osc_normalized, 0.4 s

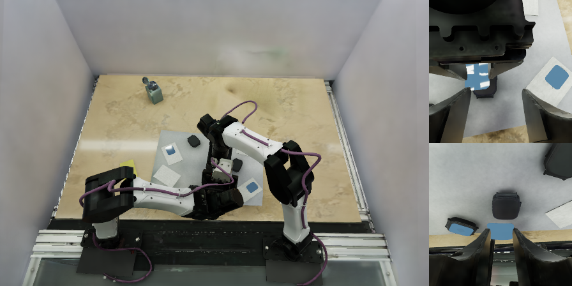R 242 -35 67, 1 4 -100, -9 -100 -4, 31. L 203 -54 73, 85 -17 -50, -16 -99 5, 65. Camera -156 -34 966, 50 1 -86, 6 -100 2

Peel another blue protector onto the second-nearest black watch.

[-0.016, -0.022, -0.084, -0.024, 0.013, 0.006, 0.37, 0.001, 0.018, -0.101, 0.029, -0.002, 0.009, -0.52]
